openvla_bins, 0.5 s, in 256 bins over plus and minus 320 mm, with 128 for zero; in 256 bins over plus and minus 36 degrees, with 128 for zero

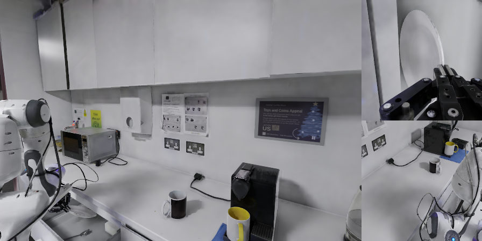R -663 523 1040, 28 82 49, -48 57 -67, 4. Camera 559, 0 -99 -12

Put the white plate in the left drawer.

133 143 138 129 128 127 1
